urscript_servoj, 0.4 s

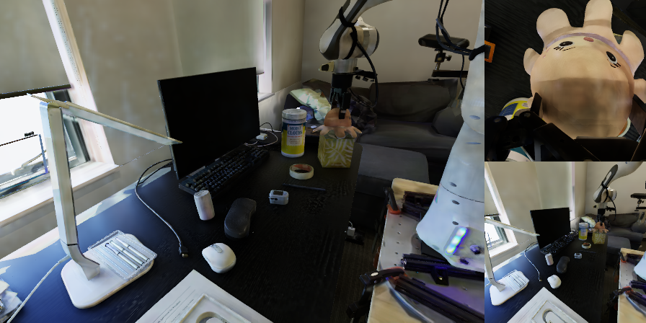R joints -18 9 -30 -126 7 133 -85, 371 -401 207, 0 0 -100, -55 84 1, 84. Camera 165 633 482, 50 -76 -43, -85 -53 -4
servoj([-0.3057, 0.1533, -0.5301, -2.1954, 0.1252, 2.3230, -1.4783])
rq_move(12)

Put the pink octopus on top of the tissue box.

servoj([-0.3042, 0.1501, -0.5339, -2.1902, 0.1257, 2.3133, -1.4791])
rq_move(126)
